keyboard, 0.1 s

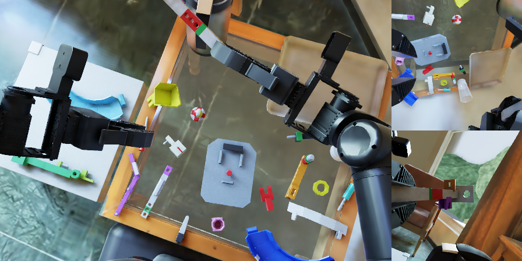R 43 714 281, -86 -6 50, 17 90 40, 20. L -96 770 139, 73 69 2, 63 -66 -41, 29. Camera 1086, 0 98 19, 100 0 0

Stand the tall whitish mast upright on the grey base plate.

R> x20 L> a1 f6 s10 i1 e1 j4
